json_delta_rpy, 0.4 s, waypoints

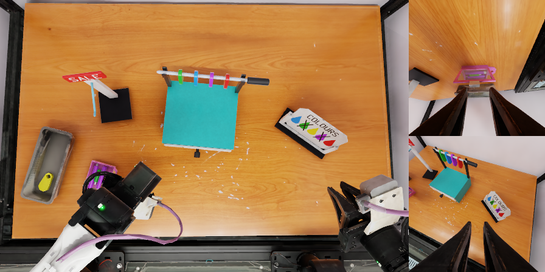R 235 -262 281, 65 25 -72, 35 -94 0, 18. L 211 217 109, 8 38 -92, -96 28 3, 35. Camera 298 -3 755, 8 -2 -100, 0 -100 2

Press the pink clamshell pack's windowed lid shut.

{"right": {"position": {"x": 0.1, "y": 0.0, "z": 0.1}, "rotation": {"roll": 0.0, "pitch": -0.1, "yaw": 0.0}, "grip": 0.20}, "left": {"position": {"x": 9.8, "y": 7.5, "z": -22.1}, "rotation": {"roll": -1.6, "pitch": -1.0, "yaw": -0.1}}}
